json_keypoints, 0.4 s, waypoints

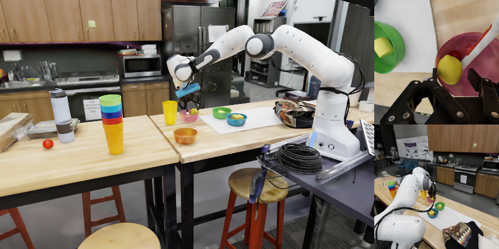R 670 248 53, -11 -34 -94, 36 86 -35, 58. Camera -532 1053 510, 79 -50 -35, -54 -84 -1
{"arm": {"points": [683.7, 287.7, 165.7, 656.2, 213.9, 67.2, 684.4, 281.2, 39.7]}}

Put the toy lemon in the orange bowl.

{"arm": {"points": [680.3, 286.4, 166.6, 654.6, 210.3, 69.2, 683.4, 277.4, 40.7]}}
